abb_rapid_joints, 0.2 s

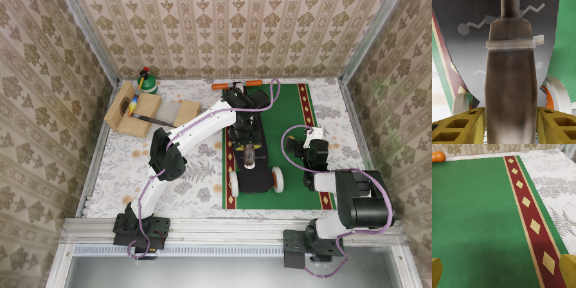R joints 5 89 20 43 5 4, 377 -287 82, 90 -1 -43, -2 -100 -1, 93. L joints -48 128 129 -82 12 -55, 282 -61 163, -5 -24 -97, 12 -97 23, 37. Camera -149 -9 938, 48 7 -87, 10 -99 -3
T_ROB_R: MoveAbsJ [5.0,88.5,20.4,42.8,5.4,3.5], vmax, fine, tool0;
T_ROB_R: g_MoveTo 93.0;
T_ROB_L: MoveAbsJ [-48.2,127.9,129.0,-82.3,11.8,-55.1], vmax, fine, tool0;
T_ROB_L: g_MoveTo 37.2;

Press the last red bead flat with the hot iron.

T_ROB_L: MoveAbsJ [-48.1,126.7,129.8,-80.8,13.7,-53.9], vmax, fine, tool0;
T_ROB_L: g_MoveTo 0.0;
